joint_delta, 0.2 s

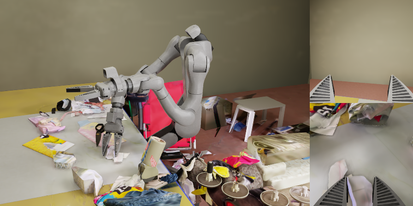R joints -36 10 -64 -71 22 -61 21, 211 339 24, 16 59 -79, 97 -25 0, 55. L joints 82 0 -21 -147 2 59 3, 341 483 398, 90 43 0, 43 -90 0, 119. Base. Camera 89 1745 810, -7 -94 -34, -100 8 0

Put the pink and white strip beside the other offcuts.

R507493511459505463500501 B500500500
